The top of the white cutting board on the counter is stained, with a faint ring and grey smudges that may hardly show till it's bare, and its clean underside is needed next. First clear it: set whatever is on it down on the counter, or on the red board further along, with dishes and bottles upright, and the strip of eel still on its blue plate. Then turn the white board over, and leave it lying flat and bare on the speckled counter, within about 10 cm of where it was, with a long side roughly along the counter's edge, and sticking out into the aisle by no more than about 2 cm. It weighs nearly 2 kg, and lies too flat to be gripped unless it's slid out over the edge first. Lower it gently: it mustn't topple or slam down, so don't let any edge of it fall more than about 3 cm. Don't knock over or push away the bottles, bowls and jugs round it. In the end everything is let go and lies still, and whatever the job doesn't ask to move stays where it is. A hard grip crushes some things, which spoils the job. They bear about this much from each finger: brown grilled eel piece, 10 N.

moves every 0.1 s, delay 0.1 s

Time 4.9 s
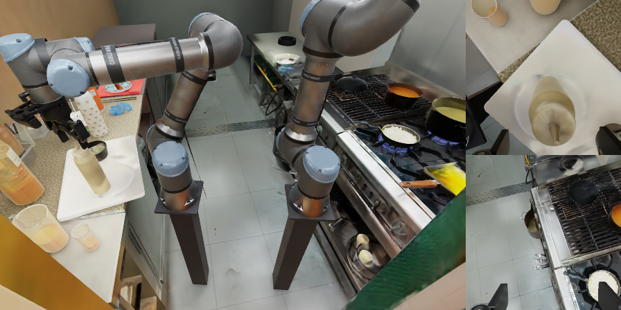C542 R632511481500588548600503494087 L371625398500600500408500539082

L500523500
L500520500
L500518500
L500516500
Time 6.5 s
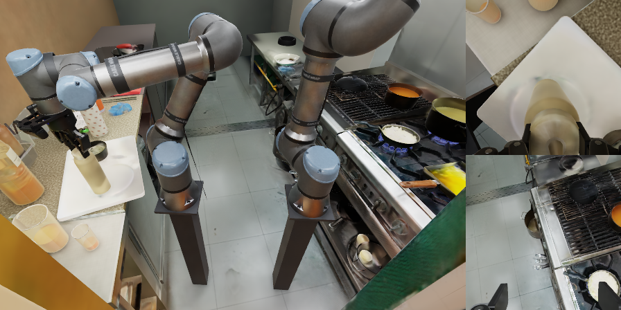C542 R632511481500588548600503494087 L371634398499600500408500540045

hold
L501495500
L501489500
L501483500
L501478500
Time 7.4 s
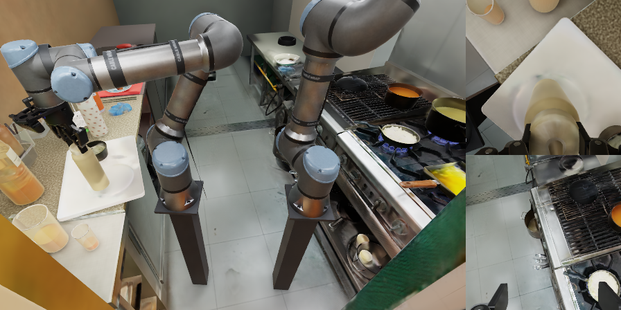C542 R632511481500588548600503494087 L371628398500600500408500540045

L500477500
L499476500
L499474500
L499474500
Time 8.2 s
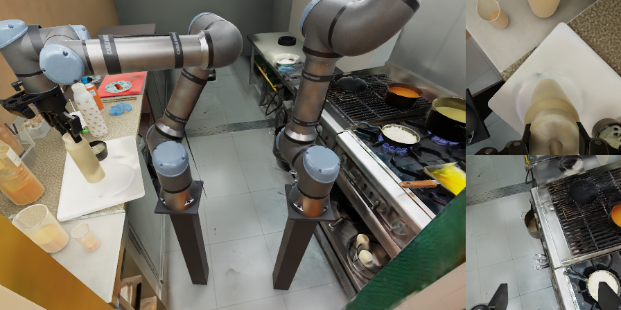C542 R632511481500588548600503494087 L371617398500600500408500540045

L500493500
L500496500
L500497500
hold
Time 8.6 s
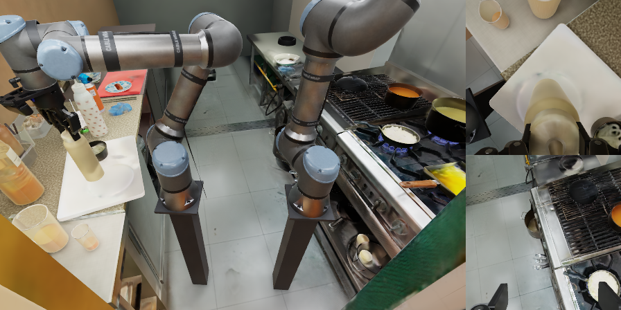C542 R632511481500588548600503494087 L371615398500600500408500540045

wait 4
L499501501
L496500503500499500490
L492499507500497500490
L487498513501495500490
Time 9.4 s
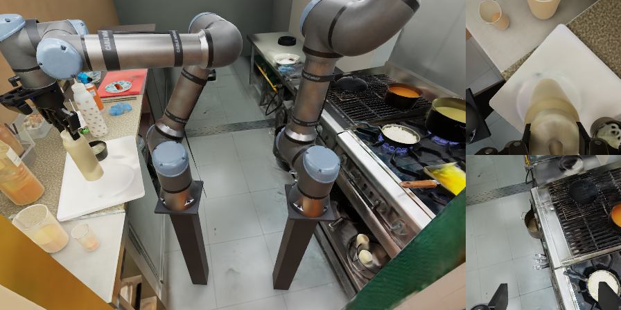C542 R632511481500588548600503494087 L371615398500600499408500539045

L481495519500493500490
L476494527500491500490
L472494535500490500490
L468494543500488500490
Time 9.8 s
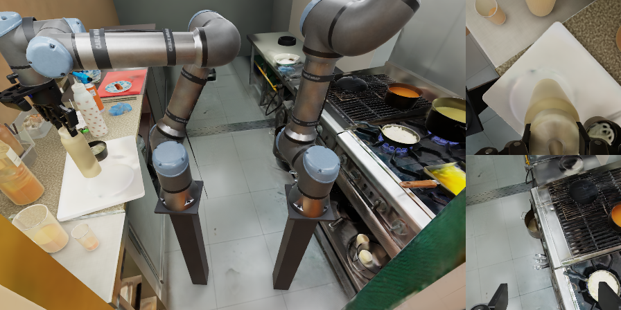C542 R632511481500588548600503494087 L367614402500600500406500535045

L465494551500486500490
L464495559500485500490
L464497568500484500490
L465498577500483500490
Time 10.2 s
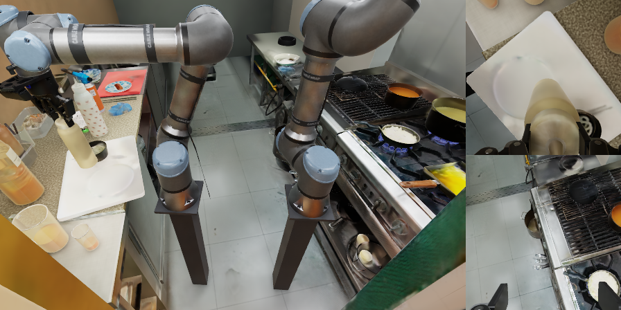C542 R632511481500588548600503494087 L359613413500600500403500524045

L468501585500483500490
L471503593500482500490
L476505599500482500490
L482508605500482500490
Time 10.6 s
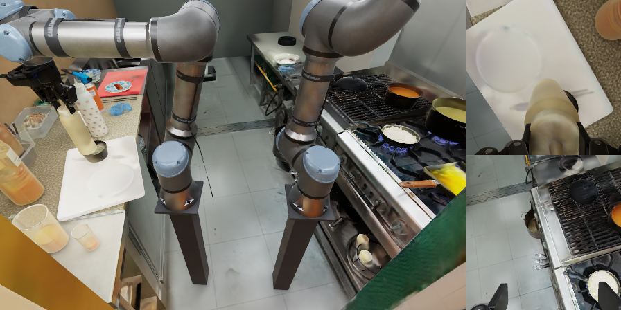C542 R632511481500588548600503494087 L351613433500600500401500510045

L489510608500482500490
L497512610500482500490
L504514610500482500490
L511515608500483500490
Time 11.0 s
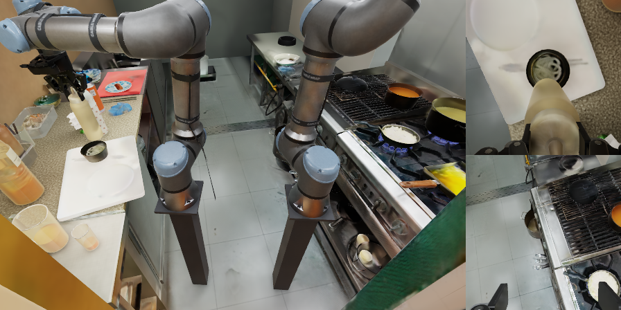C542 R632511481500588548600503494087 L347615458500600499400500495045

L516516604500484500490
L520517598501486500490
L523516590501487500490
L524515580501489500490
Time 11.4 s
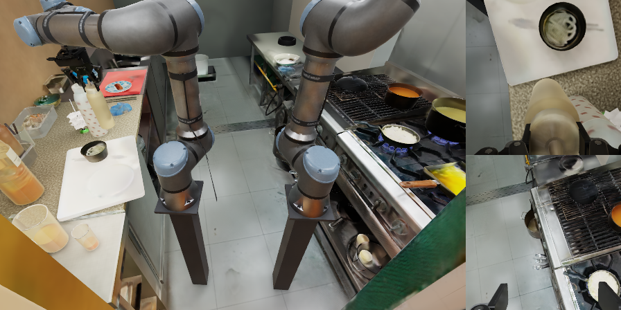C542 R632511481500588548600503494087 L350618483500600500402500482045

L524514568500490500490
L521511554500492500490
L516509539500494500490
L510506525500496500490
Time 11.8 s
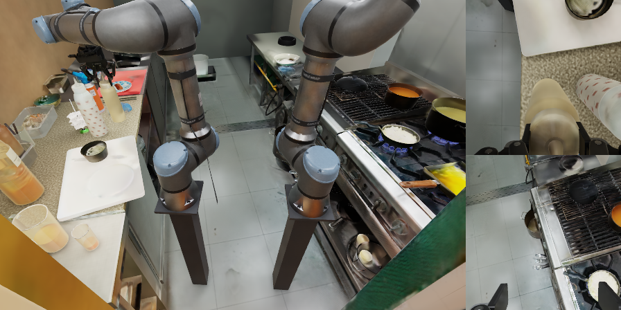C542 R632511481500588548600503494087 L356622500500600500404500474045

L506503514
L503502507
L501501503
hold
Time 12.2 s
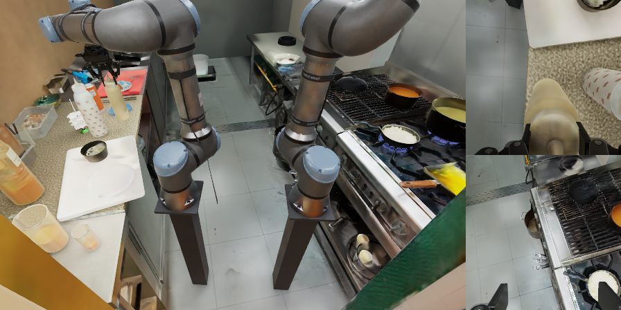C542 R632511481500588548600503494087 L358623505500600500404500471045

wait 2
L500506501
L500512500
L500517500
L501522499
